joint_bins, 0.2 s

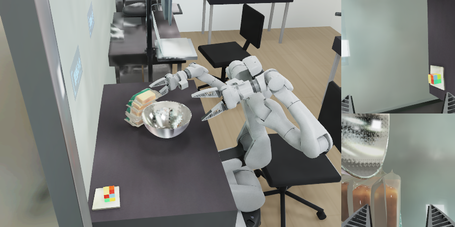R joints -94 -19 43 -137 -24 35 52, 479 -252 178, 86 49 -14, 12 7 99, 75. L joints 136 64 -153 -165 -42 53 -70, 308 282 404, 93 -1 -36, -36 3 -93, 119. Camera 565 1507 1223, -9 -82 -56, -99 11 0

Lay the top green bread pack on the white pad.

127 130 127 130 125 131 126 69 128 128 128 128 128 128 128 252
